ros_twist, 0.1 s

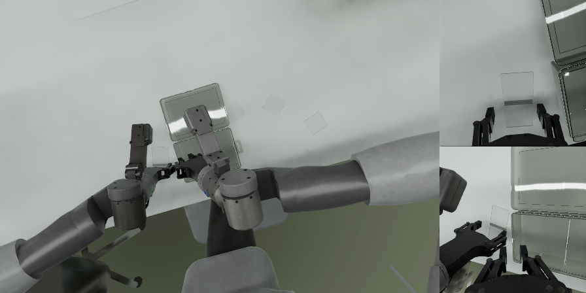R 251 34 126, 15 43 -89, -1 -90 -43, 19. L 236 136 33, 0 0 -100, -26 -97 0, 63. Camera 381 -93 762, -19 7 -98, -29 -96 -1

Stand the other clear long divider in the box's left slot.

right_twist: {linear: {x: 0.000, y: 0.000, z: 0.000}, angular: {x: 0.00, y: 0.00, z: 0.00}}
right_gripper: {position: 0.019}
left_twist: {linear: {x: 0.000, y: 0.000, z: 0.000}, angular: {x: 0.00, y: 0.00, z: 0.00}}
left_gripper: {position: 0.063}
